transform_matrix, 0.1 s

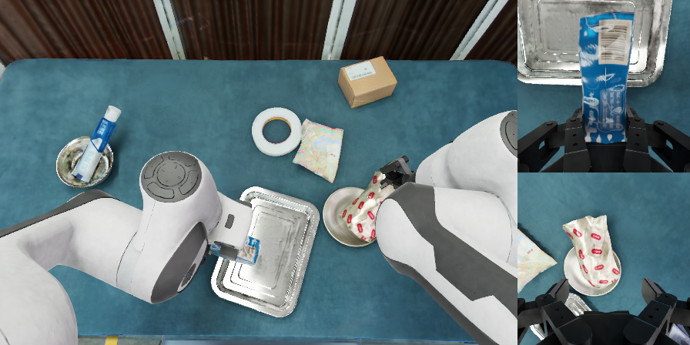R 400 -269 163, 9 6 -99, -84 -53 -11, 85. L 354 86 98, -1 0 -100, -96 27 1, 38. Camera 198 -21 831, 37 1 -93, 0 -100 -1
right matrix: 0.535 -0.840 0.087 0.400 -0.845 -0.531 0.064 -0.269 -0.008 -0.108 -0.994 0.163; gripper: 0.085
left matrix: -0.275 -0.961 -0.008 0.354 -0.961 0.275 0.004 0.086 -0.001 0.009 -1.000 0.098; gripper: 0.038

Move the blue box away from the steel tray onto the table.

right matrix: 0.640 -0.763 0.093 0.421 -0.768 -0.633 0.096 -0.272 -0.014 -0.133 -0.991 0.124
left matrix: -0.276 -0.961 -0.002 0.351 -0.961 0.276 0.005 0.136 -0.004 0.003 -1.000 0.094; gripper: 0.000
